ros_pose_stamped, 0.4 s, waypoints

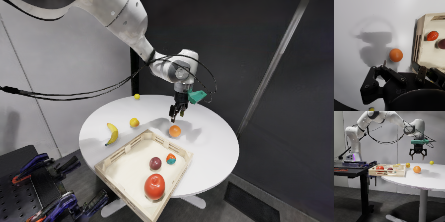R 716 -162 121, 0 1 -100, -100 2 0, 84. Camera 194 -423 476, 74 48 -47, 59 -80 11
pose: {position: {x: 0.7165, y: -0.1619, z: 0.1211}, orientation: {x: -0.699, y: 0.715, z: 0.003, w: 0.001}}
gripper: {position: 0.0836}

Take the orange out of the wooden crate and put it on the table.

finished: true
